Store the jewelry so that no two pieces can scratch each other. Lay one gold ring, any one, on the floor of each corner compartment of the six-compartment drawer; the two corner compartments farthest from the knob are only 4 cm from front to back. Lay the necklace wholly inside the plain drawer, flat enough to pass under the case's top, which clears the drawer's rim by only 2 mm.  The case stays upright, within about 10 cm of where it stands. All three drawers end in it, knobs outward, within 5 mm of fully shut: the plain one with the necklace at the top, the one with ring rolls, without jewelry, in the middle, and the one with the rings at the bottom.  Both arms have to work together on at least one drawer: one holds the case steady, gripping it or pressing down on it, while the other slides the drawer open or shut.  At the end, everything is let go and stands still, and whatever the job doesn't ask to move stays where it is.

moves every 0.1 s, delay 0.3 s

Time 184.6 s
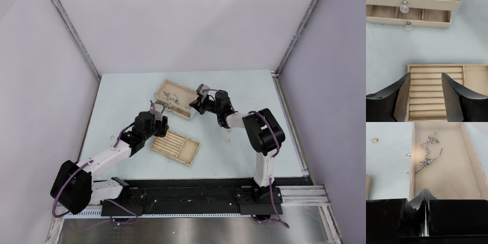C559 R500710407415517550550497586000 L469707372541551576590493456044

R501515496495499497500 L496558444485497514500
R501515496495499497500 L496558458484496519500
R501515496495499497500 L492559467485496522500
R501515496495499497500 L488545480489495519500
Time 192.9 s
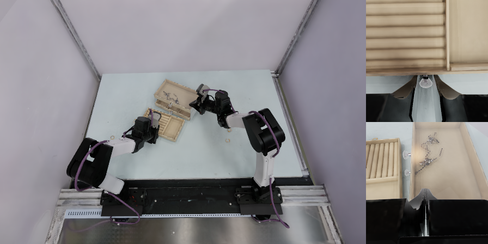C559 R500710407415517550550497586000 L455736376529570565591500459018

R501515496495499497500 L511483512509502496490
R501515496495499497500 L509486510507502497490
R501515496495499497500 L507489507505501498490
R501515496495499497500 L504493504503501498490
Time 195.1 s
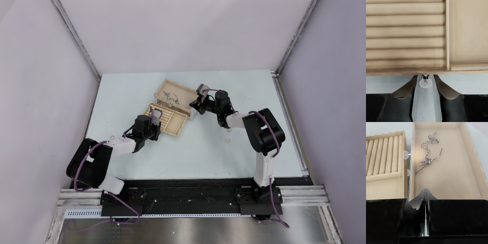C559 R500710407415517550550497586000 L458731380534563570590500457018

R501515496495499497500 L507500511
R501515496495499497500 L506503511
R501515496495499497500 L505506508
R501515496495499497500 L503506505
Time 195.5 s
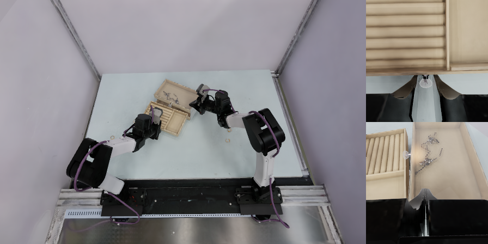C559 R500710407415517550550497586000 L459730381534562571590500457018

R501515496495499497500 L503505504
R501515496495499497500 L503503504
R501515496495499497500 L502503504
R501515496495499497500 L504503502499500500490
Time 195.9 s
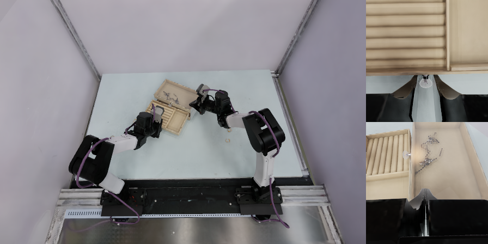C559 R500710407415517550550497586000 L460730383534563570590501456018

R501515496495499497500 L506504501
R501515496495499497500 L508504500499501500490
R501515496495499497500 L508504498499502500490
R501515496495499497500 L505503499
R501515496495499497500 L503503500
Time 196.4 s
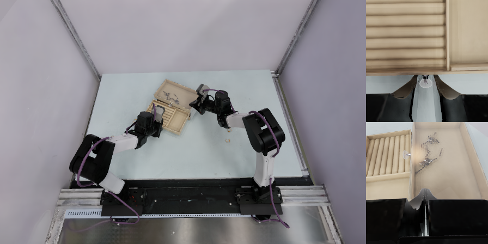C559 R500710407415517550550497586000 L461730383535563570589501455018

R501515496495499497500 L503503500
R501515496495499497500 L503503500
R501515496495499497500 L503503500
R501515496495499497500 L503503500
R501515496495499497500 L503503500
R501515496495499497500 L503502499
R501515496495499497500 L502501499
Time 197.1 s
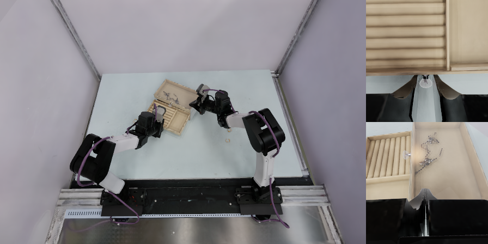C559 R500710407415517550550497586000 L462731383535563569589501454018

R501515496495499497500 L502500499
R501515496495499497500 L502500499
R501515496495499497500 L502500499
R501515496495499497500 L502500499
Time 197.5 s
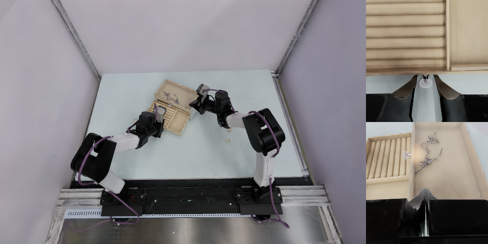C559 R500710407415517550550497586000 L462731383535563569589501455018

R500515496495499497500 L502500499
R501515496495499497500 L502500499
R501515496495499497500 L502500499
R501515496495499497500
R501515496495499497500
R501515496495499497500
R501514496495499497500 L501500501502501499490
R501515496495499497500 L501500502503502498490
R501515496495499497500 L501500503504503498490
R501515496495499497500 L500500504505504497490
R500515496495499497500 L500499503505504497490
R500515495495498497500 L499499503504503497490
R500515495495498497500 L500498502504503498490
R501515496495499497500 L500498502503502498490
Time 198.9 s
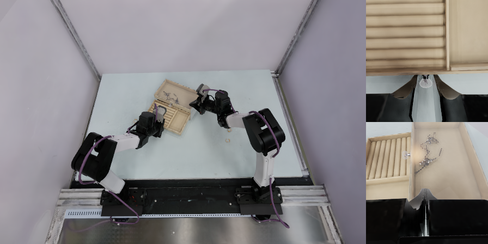C559 R500710407415518550551496586000 L463731384536562570589501454018

R500515495495498497500 L500498501503502498490
R500515496495498497500 L500498501503502498490
R501515496495499497500 L500498501503502498490
R500515495495498497500 L500498501
